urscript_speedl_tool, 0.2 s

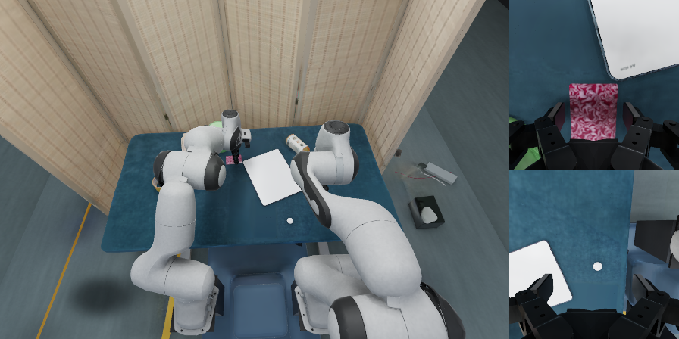R 216 872 480, 1 100 -2, 5 -2 -100, 85. L -132 1146 819, -1 100 -1, 12 -1 -99, 64. Camera 1169, -2 84 54, 100 3 0

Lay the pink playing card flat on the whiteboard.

speedl(in_tool([0.000, 0.000, 0.000, 0.00, 0.00, 0.00]), a=5) # right
rq_move(0) # right
speedl(in_tool([-0.001, 0.001, 0.028, 0.00, 0.00, 0.00]), a=5) # left
rq_move(63) # left
